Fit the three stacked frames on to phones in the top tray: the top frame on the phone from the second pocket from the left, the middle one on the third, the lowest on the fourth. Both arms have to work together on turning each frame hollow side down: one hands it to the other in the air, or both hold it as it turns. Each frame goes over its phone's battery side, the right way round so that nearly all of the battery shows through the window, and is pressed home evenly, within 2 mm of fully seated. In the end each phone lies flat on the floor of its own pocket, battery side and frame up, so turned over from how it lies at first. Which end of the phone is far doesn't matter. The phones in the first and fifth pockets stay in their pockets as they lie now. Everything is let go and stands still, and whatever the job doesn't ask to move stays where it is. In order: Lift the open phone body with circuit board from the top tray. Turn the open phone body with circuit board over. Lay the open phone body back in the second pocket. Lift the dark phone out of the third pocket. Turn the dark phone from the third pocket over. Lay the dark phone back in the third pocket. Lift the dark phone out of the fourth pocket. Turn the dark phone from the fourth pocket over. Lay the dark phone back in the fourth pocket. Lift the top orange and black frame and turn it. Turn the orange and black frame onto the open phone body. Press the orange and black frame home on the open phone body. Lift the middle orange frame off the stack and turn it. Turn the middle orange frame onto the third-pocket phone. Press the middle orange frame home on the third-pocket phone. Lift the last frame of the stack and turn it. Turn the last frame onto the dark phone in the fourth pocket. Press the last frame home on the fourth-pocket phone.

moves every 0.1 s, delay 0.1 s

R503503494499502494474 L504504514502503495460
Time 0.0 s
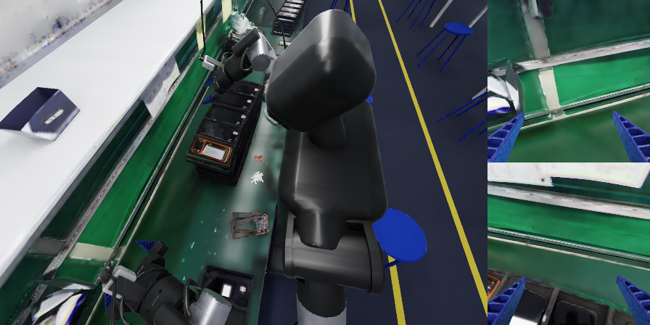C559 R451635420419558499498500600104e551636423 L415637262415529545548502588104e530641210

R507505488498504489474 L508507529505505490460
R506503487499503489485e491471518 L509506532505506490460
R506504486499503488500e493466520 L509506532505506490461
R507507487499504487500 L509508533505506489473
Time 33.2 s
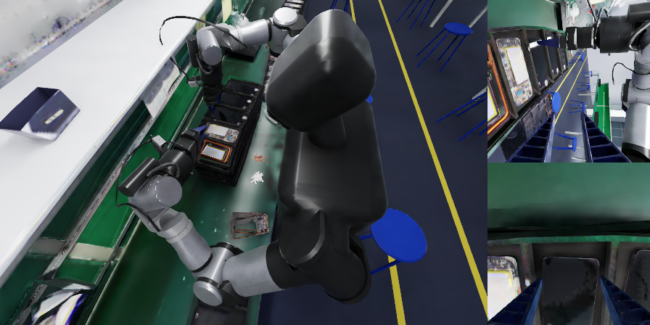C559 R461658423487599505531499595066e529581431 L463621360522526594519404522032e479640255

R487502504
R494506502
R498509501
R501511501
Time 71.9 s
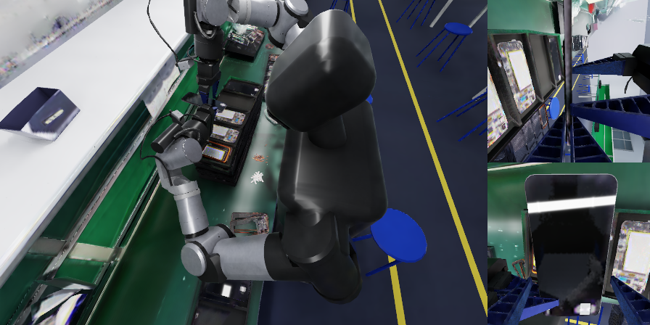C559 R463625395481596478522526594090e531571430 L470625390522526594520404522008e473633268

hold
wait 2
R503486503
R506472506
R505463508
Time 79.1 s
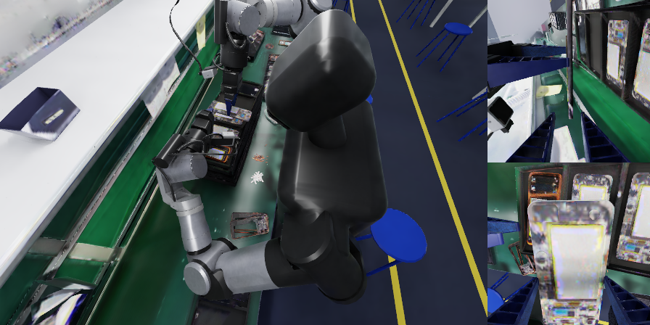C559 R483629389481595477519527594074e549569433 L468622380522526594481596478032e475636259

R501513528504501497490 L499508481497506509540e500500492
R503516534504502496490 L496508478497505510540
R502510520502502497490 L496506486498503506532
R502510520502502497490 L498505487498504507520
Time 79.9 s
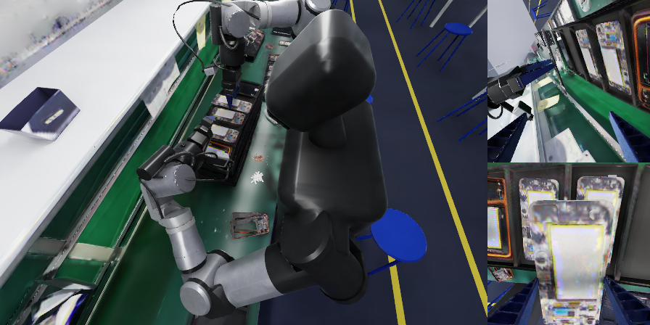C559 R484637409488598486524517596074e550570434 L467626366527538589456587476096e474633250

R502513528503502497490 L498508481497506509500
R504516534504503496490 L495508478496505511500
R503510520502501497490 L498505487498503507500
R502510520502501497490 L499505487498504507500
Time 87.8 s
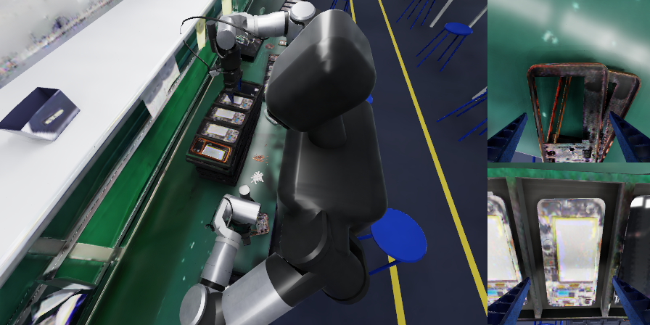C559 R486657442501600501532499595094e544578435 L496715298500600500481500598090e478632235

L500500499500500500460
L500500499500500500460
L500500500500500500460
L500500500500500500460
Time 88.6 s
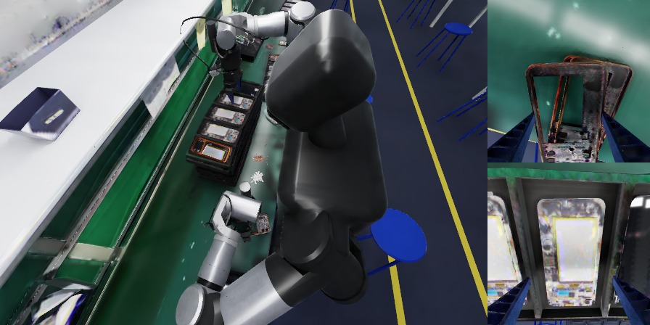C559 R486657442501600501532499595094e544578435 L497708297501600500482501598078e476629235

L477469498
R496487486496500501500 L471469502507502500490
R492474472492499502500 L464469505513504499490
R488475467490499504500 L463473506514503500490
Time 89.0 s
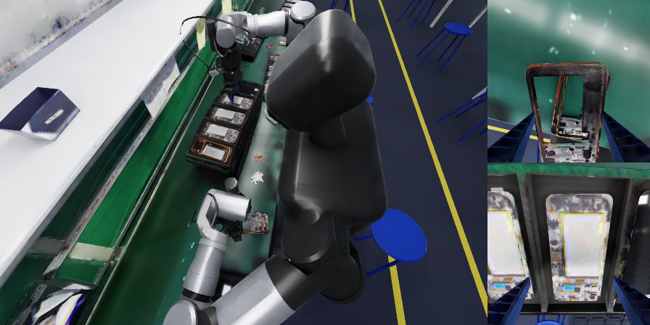C559 R485654438501600496531503595094e544577435 L487695297502600506485494599078e474619230

R489485467489499504500 L466477506513502500490
R490490467488499504500 L469479505512502499490
R492494480493499503500 L479488502507501499490
R493495480494499502500 L481487503507501499490
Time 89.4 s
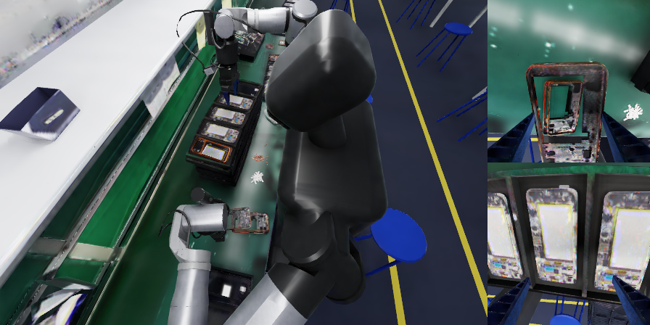C559 R481647425496598481530519594094e544576435 L475686299504597523490478597078e477609219

R491493471490499503500 L479482507510503498490
R489491465488499503500 L470478507511502499490
R494495481494500502500 L481487504506500500490
R494495480493500502500 L484486506507500500490
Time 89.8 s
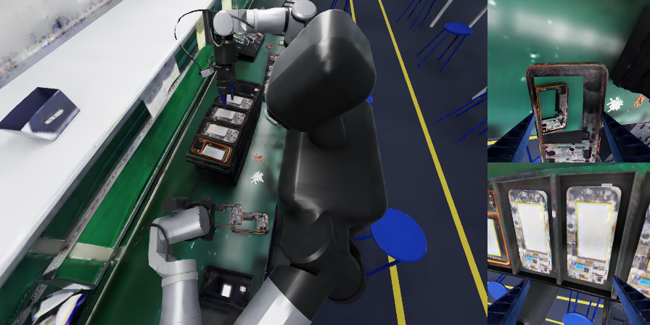C559 R478644414493595469527532591094e543577435 L467679302508593535493466594078e479606216

R492493471490499503500 L484480511510503499490e503503498
R490492466489499504500 L477476512512502499490e502504499
R494495479493499502500 L487485508507501499490
R494495480493499501500 L491489507507500500490
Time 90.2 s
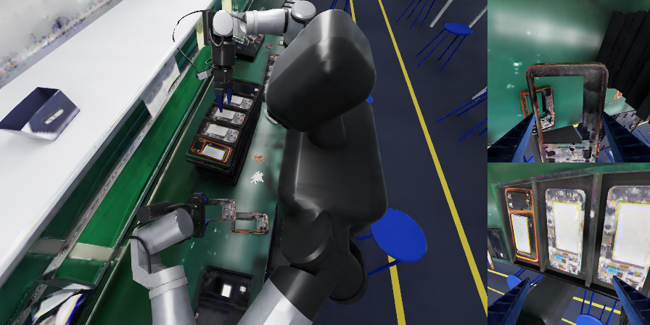C559 R475642403489589457525545586094e543577435 L461672306511588546496454589078e480606215

R492493471490499503500 L493487510511501500490
R490491466488499504500 L490485510512500500490
R495496480493499502500 L493491505507499500490
R494496480493499502500 L494490506507500500490
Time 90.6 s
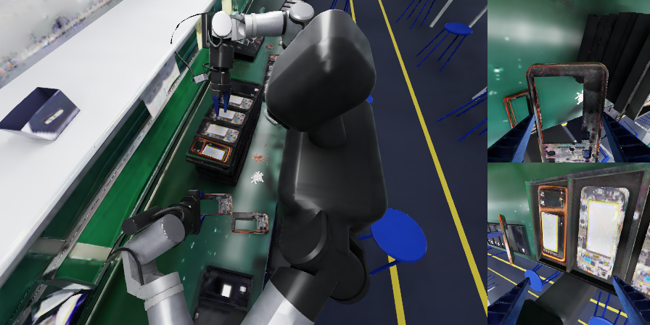C559 R472638393487582445522557579094e541579435 L459667309512581557498443582078e481607214

R491493471490499503500 L495486509510501500490
R490491465489499503500 L492483512512500500490
R495495479494499501500 L495490507508500499490
R495495479493499502500e496511501 L496490508508500499490
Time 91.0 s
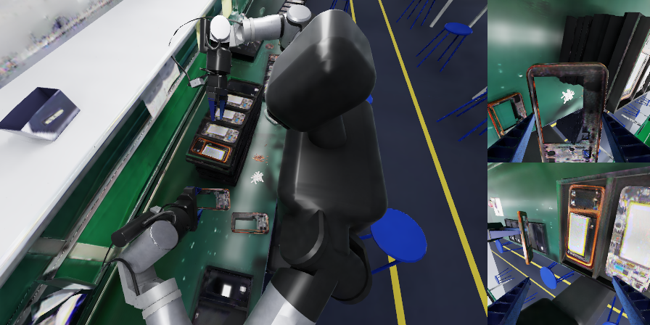C559 R469636382484574435519567572094e540581435 L457662313513573567498432574078e483609213

R492492471490500503500e495514501 L496486512511501500490
R491491465488499503500 L495483514512501500490
R495495479493499502500 L496489508507500500490
R495495479492499502500 L497488510508500500490
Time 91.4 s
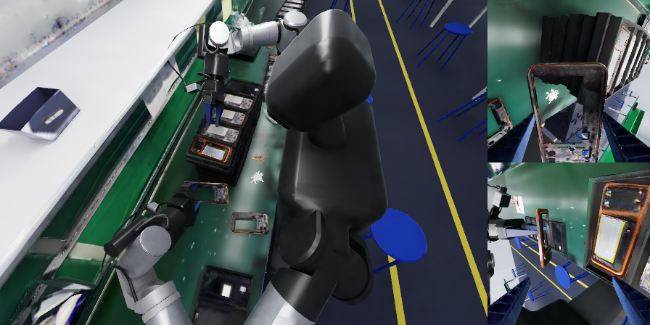C559 R466633371482564426516576562094e538585435 L456657317515563576499423564078e483612214

R491492471488499503500 L497482514512501500490
R492493470488499503500 L496482514512501499490
R495496480487500503500 L496479517514501499490
R497496486483500504500 L496475521517501499490
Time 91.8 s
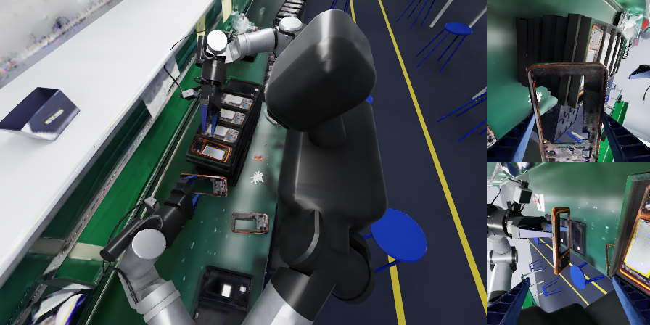C559 R463629361481551416511586550094e536589435 L455650323517550585500414551078e484617215

R497499489482500503500 L496473522519501499490
R497499491482501503500 L495472522519501500490
R497499492483501503500 L495474519517501499490
R498500494486501502500 L496478516514501499490
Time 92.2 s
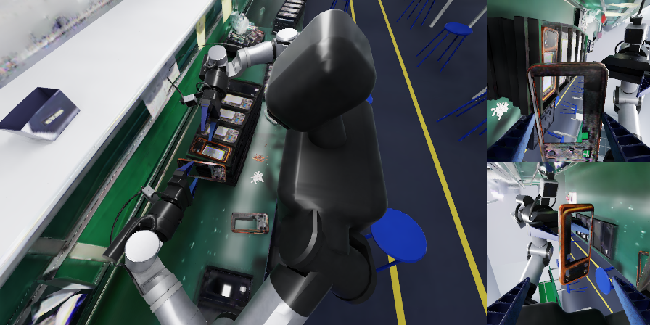C559 R462628356479527406506596526094e536598435 L454638332520526595501403526078e484626221

R498499495489500502500e501530495 L497484513511501499490
R499500498494500501500e501523496 L498491507506500500490e501512511
R498499499494500501500 L498492505505500500490
R499499498494500502500 L498490506506501500490
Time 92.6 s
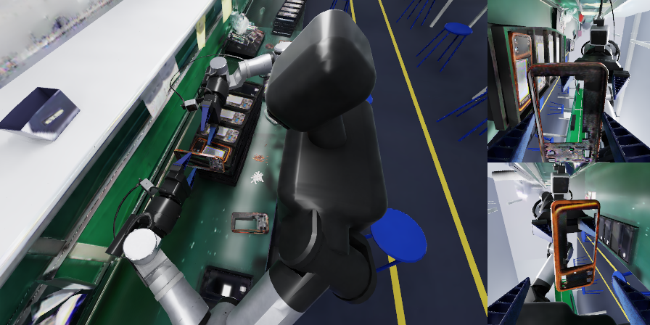C559 R461627354478513403503599513094e536608433 L453633337521513597501401513078e484631226

R499500497494500501500 L498491506506501499490
R499500498496500501500 L498492505505500500490
R499500498496500501500e502516496 L499494504504500500490
R500499498496500500500e502517495 L499494504503500500490
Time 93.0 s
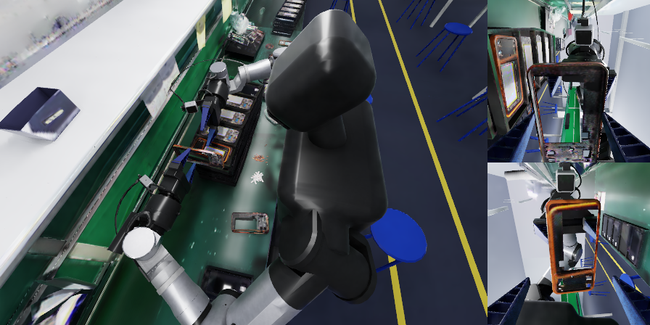C559 R461627353478506403501600506094e536612432 L453630339522506597501400506078e483634229

R499499499496501500500 L498494504503500500490
L498494504504500500490
R500500499497500501500 L498495503503500500490
Re500509496 L499497501
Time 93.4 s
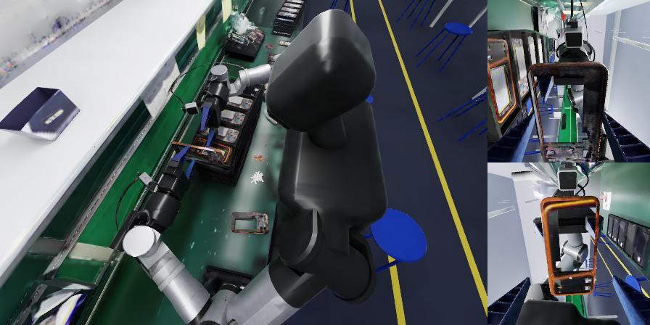C559 R461627352478501403500600501094e537616431 L453628341522501597500400501078e483635231

L499498500
hold
hold
hold
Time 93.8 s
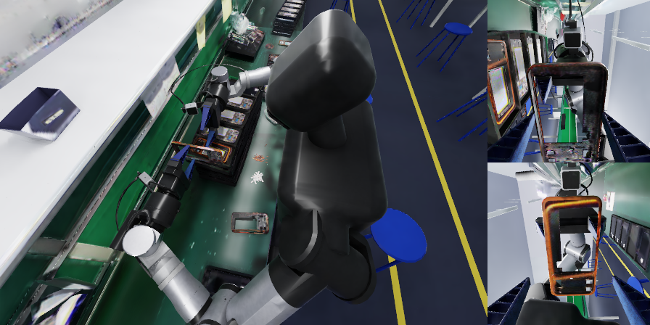C559 R461627352478500403500600500094e536619430 L452627341522501597500400501078e483636232

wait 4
R497501489
R495501480
R496500478
R497500483
R498500486
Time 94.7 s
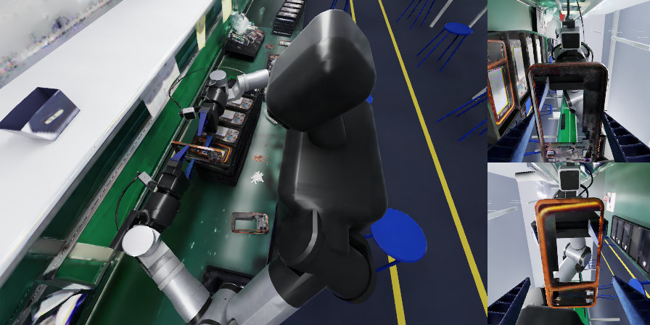C559 R459627346477499403500600499094e535620429 L452627341522501597500400500078e483636232

R499500491
R500500492e498506496
R499500492e498506496
R498498493
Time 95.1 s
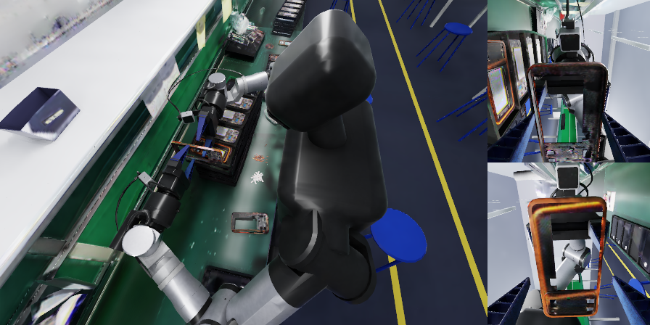C559 R459627342478500402500600500094e533622428 L452627341522501597500400500078e483636232

R498500494
R499499494
R500500493
R499500494
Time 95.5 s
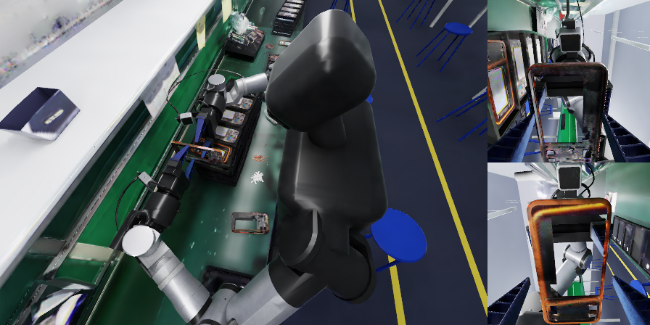C559 R458627340477499403500600499094e533623427 L452627341522501597500400500078e483636232

R500500496500499501460
R500500499500500501460
R500500499500500500460
R500500499500500500460
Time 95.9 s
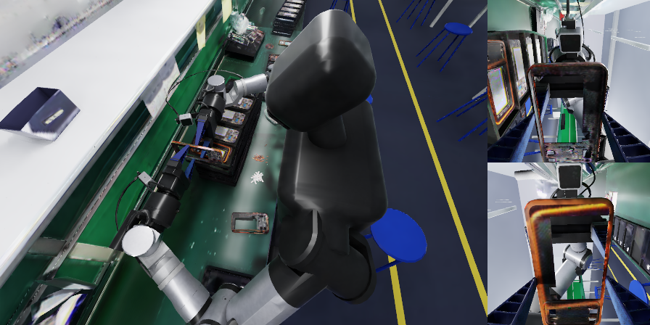C559 R458627339478499402499600499078e532623426 L452627341522500597501400500078e483636232

R500500500500500500460
R500500500500500500460
hold
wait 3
L500500500500500500520
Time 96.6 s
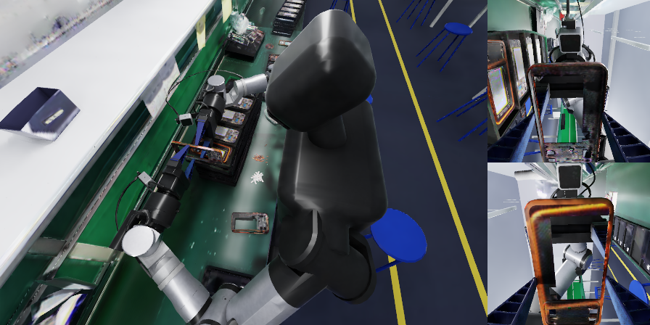C559 R458627339478499403499600499078e532623427 L452627341522500597500400500078e483636232

L500500500500500500520
L500500500500500500517
hold
hold
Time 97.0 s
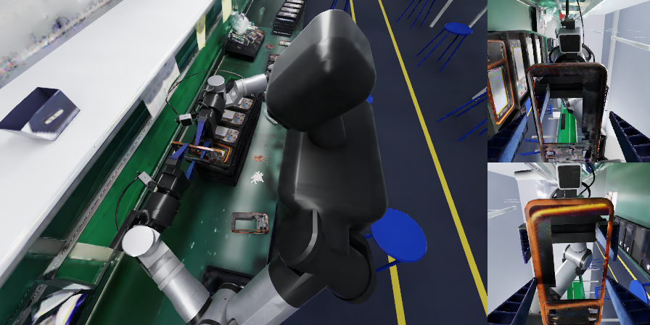C559 R458627339478499402499600499078e532622427 L452627341522500597500400500096e483635231

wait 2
R502503508506500499490 L497500486
R503507516512501497490 L494500471
R503507517513501497490 L491501468
R504509517513501496490 L493506469498499499500
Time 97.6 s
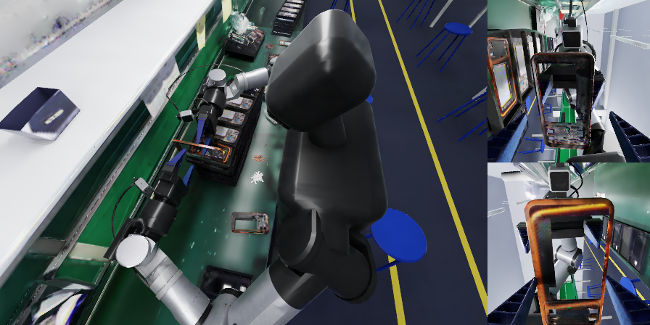C559 R458629343477510403502600510078e533617430 L451627334523500597501400500096e484635228

R505510520515501495490 L494510467496499500500
R504507516512500497490 L495509475496499500500
R504508517513500497490 L499514484491499500500
R505512522517501495490 L503521487484498500500
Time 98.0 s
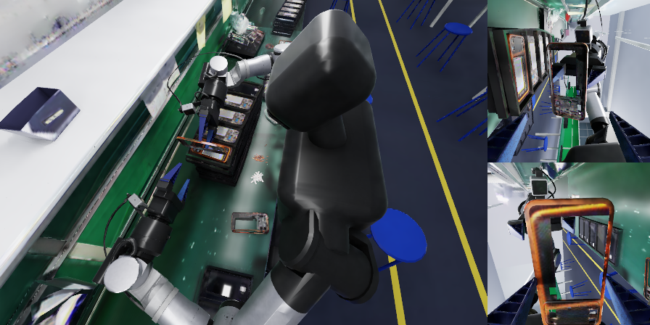C559 R460632350477529407508596528078e535607433 L449630323522506597500400506096e487631223

R505511526519501495490 L505526487481498501500
R506511526519501494490 L506527488481498501500
R506511526519501494490 L506529488481498500500
R506510526519501495490 L507528487482498500500e502485489
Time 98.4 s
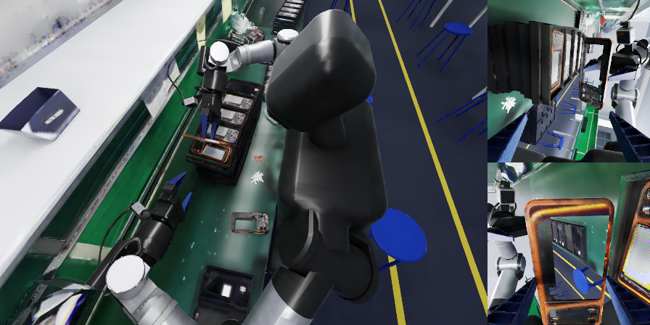C559 R462637360479555419516584552078e536596435 L451641318518532593500405532096e487624216

R506510526519501495490 L507527487482498501500e501486491
R506510526519501495490 L506527487482498501500
R505511526519501495490 L507527488481498500500
R505511526519501494490e492494497 L507527489481498500500
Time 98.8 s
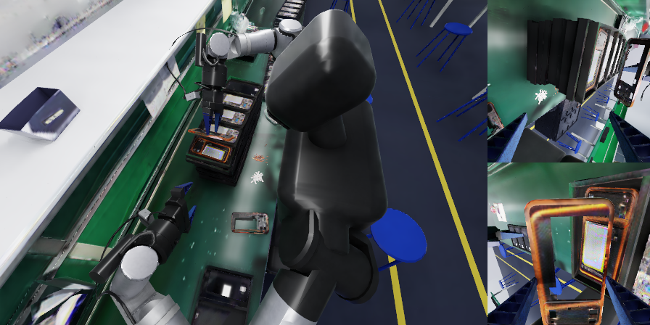C559 R464642371483576438523565573078e534589434 L453653312515556582499417556096e487617212

R506510526519501494490 L509525489482499501500
R505508525518501495490 L510525489482499501500
R505509525518501495490 L512524490481499501500
R505511523518501494490 L514524490481499500500
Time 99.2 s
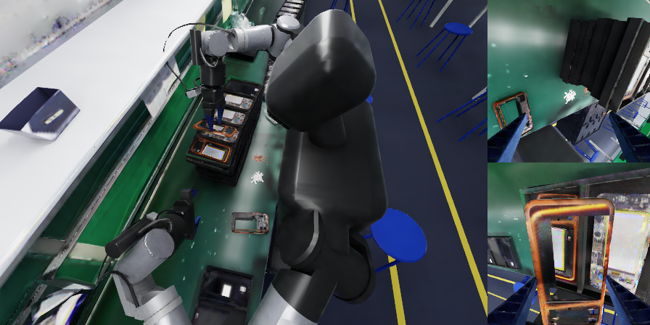C559 R467646383489592461529540587078e530586433 L456664308512576564497436576096e485612212

R505514520519501494490 L516525490482498501500
R504517517519500494490 L519528490482498501500
R503519509516499495490 L524527492485498501500
R502520503513500495490 L526526493489498501500
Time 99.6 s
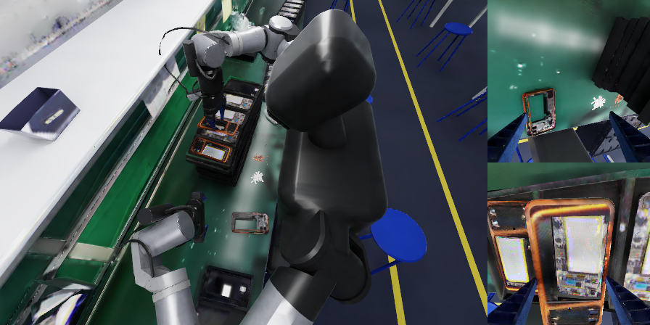C559 R468652391496599487532513594078e523586429 L462674304508590543493458590096e481610215

R502520502512500495490 L528526492490498501500
R501511501507500497490 L518516495493499500500
R501503500 L520514497494499500500
L523519496491497501500
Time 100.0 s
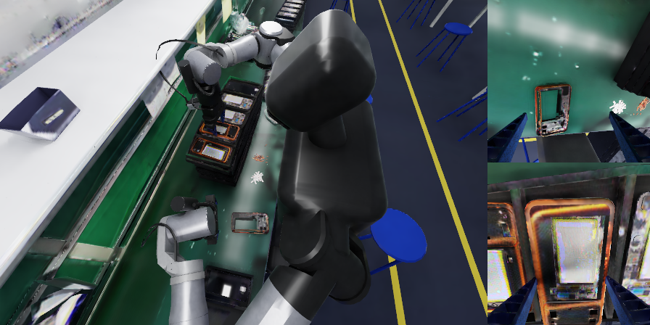C559 R469658391501600500532499595078e517588426 L470683301505595531491469595096e480613217

Re501490500 L533523496490498500500e498522513
Re501489500 L520513498494500500500e499515509
R500500503 L521513498494499500500
L525518496491497502500
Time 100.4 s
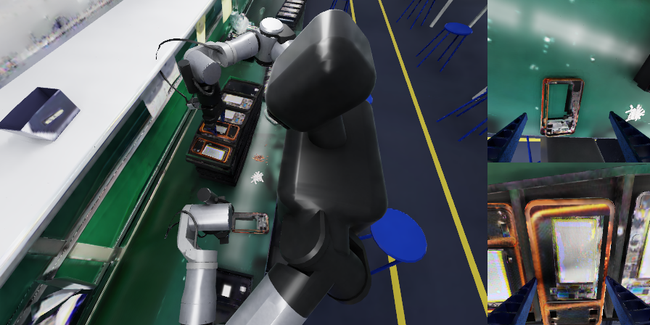C559 R469658391501600501533499595078e517586426 L479690300503598521488480597096e479619221

L531519497491499500500
L520512498494500500500
L515510498495499501500
L515510497495498501500
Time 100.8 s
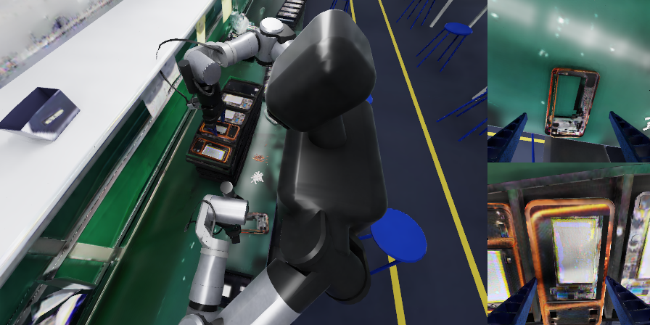C559 R469658392501600501533499595078e518585426 L488696299501599510485490598096e478625227

Re501491499 L516510498496499500500
Re501491499 L513508498496499500500
L511507498496499500500
L508505498e493496507
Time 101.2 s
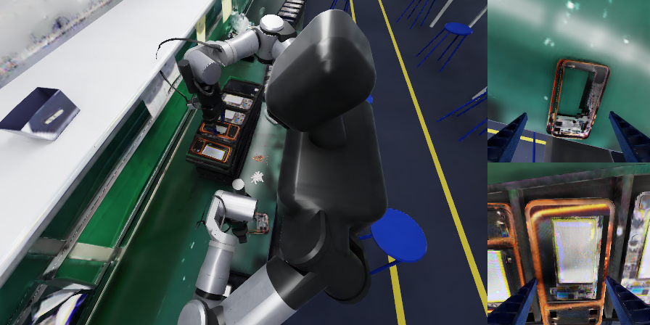C559 R469658392501600501533499595078e518583426 L493700299500600505483496598096e478629232

L506504498498500500500e492492506
L504504498
L505504499498500500500
L505504499
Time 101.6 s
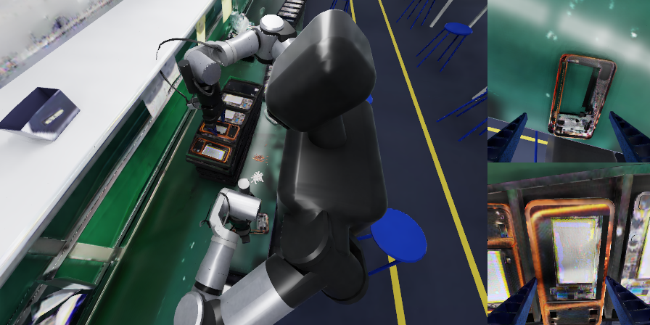C559 R469658392501600501533499594078e518583426 L496701298500600502483498598096e476628234

L504504498498499500500e494496507
L503502498e494494505
Re500495499
Re500495499
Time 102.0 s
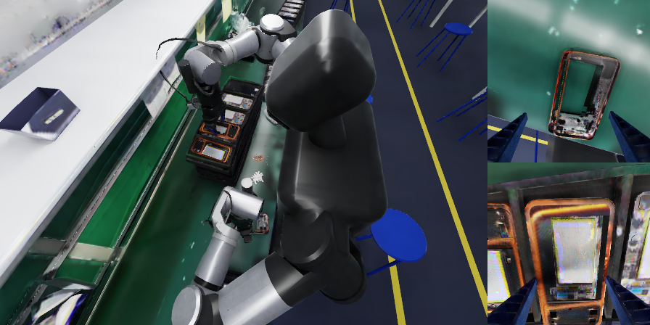C559 R469658392501600500533499594078e518583426 L497702298500600500482500598096e475628236

hold
hold
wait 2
R500506500
R499511500
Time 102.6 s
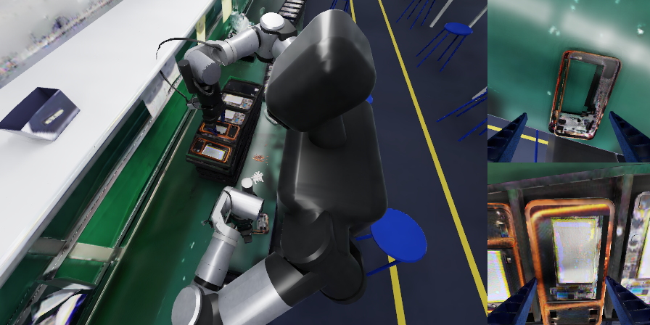C559 R469658392501600501533499594078e518582426 L497702298500600500482500598096e475628236

R501512500
R501510499
R501505499500500500514 Le495493502
R501502499 Le495493502
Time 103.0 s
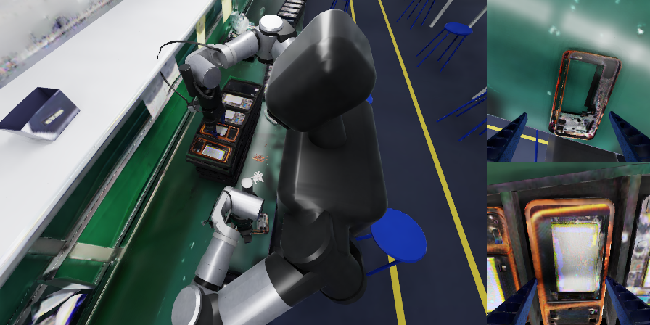C559 R468662392501600501533499594078e518583426 L497702298500600500482500598096e475628236

hold
R501501500500500500492
R501502499500500500491
R501501500500500500494
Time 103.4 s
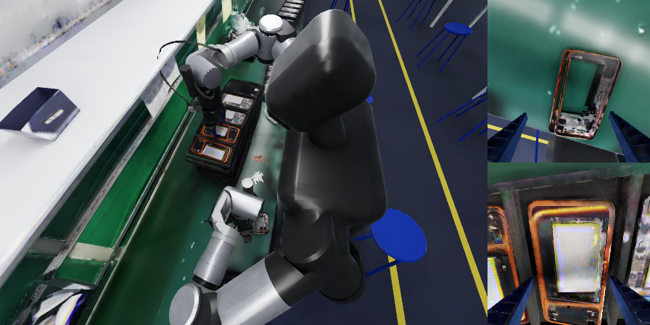C559 R469662392501600501533499595085e518583426 L497702298500600500482500598096e474626237

hold
hold
hold
R513495495
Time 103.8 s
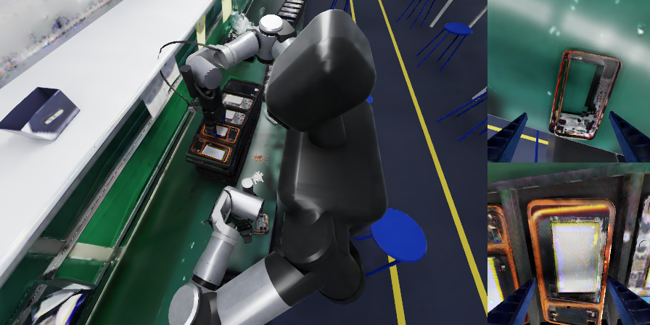C559 R469662392501600501533499594081e518583426 L497702298500600500482500598096e474626237

R527490491
R528489489
R514493493500498501473
R503496497500498501473
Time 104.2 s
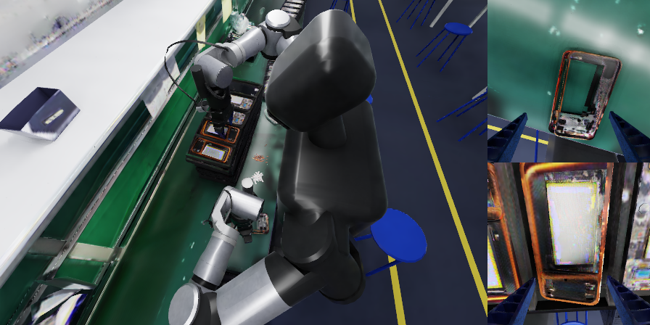C559 R478660389501600501533499594076e522581428 L497702298500600500482500598096e474626237

R498498499500500500485
R498498500
R499498500
R499498500
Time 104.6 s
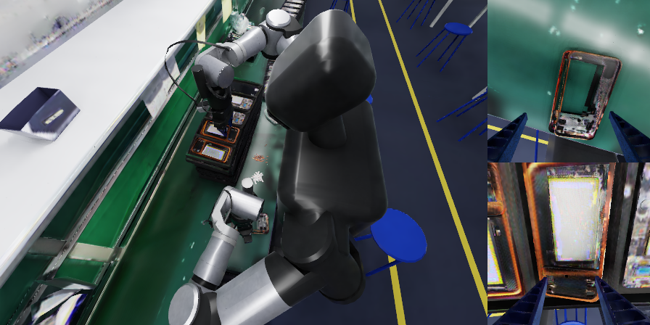C559 R478659389501600501533499595056e523581428 L497702298500600500482500598096e474626237

hold
R499504500
R499510500
R501512500 Le495494503
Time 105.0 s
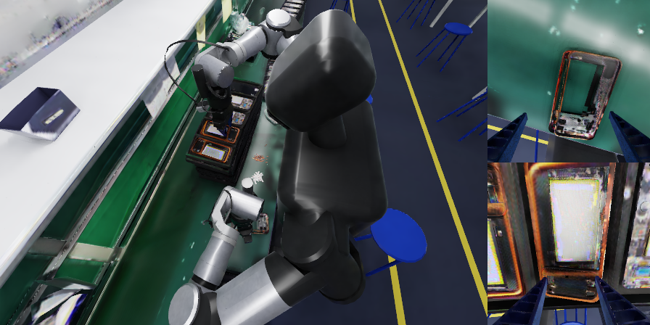C559 R478660389501600501532499595056e523581428 L497702298500600500482500598096e474626237

R502510500 Le495493503
R501508500
R501507500
R502506500
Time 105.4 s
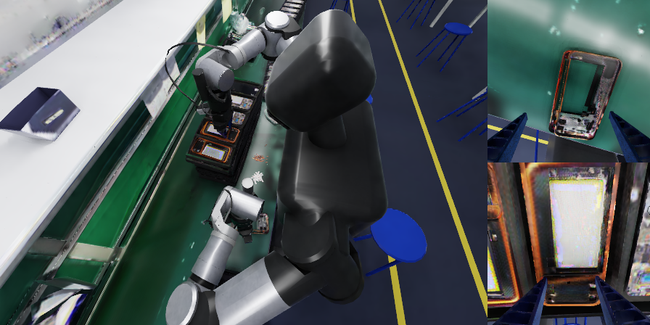C559 R477662389501600501532499595056e522582428 L497702298500600500482500598096e473625237

R501507500
R501506500 L500512509500507500500
R502506500 L500523516500513500500
R502506500 L500518512500509500500
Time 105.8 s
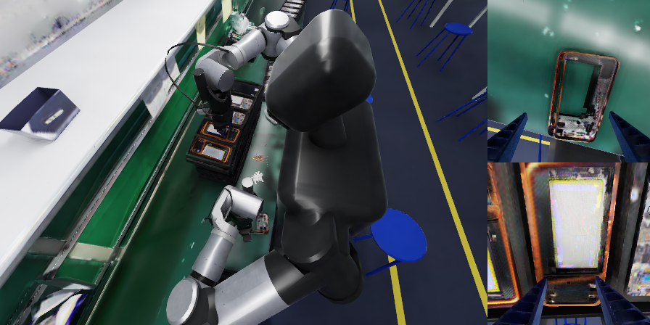C559 R477662389500600501532499595056e522582428 L497705300500600500489500599096e473626239

R497498501 L500516508499506500500
R493491502 L500517510500508500500
R492487503 L501516509500507500500
R490490503 L500511504500503500500
